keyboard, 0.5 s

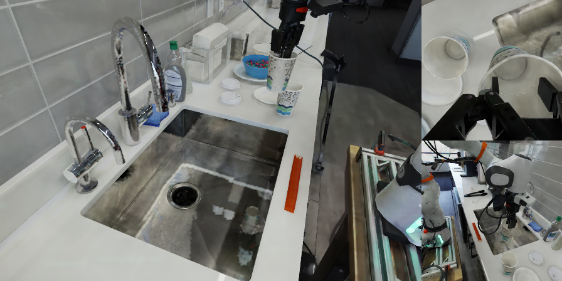R 228 279 770, -1 100 0, -68 0 -73, 51. Camera 693, 3 61 79, 100 -4 0

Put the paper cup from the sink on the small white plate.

> x1
